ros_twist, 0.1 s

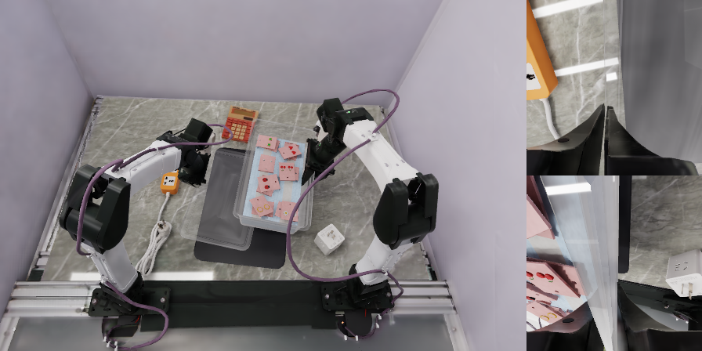R 289 -165 166, 6 32 -95, -16 -93 -33, 7. L 329 149 82, 35 -8 -93, -23 -97 -1, 2. Camera -185 21 933, 53 -7 -84, -4 -100 7

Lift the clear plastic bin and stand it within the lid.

right_twist: {linear: {x: 0.000, y: 0.000, z: 0.000}, angular: {x: 0.00, y: 0.00, z: 0.00}}
right_gripper: {position: 0.000}
left_twist: {linear: {x: -0.005, y: -0.125, z: -0.065}, angular: {x: 0.01, y: -0.03, z: 0.00}}
left_gripper: {position: 0.000}
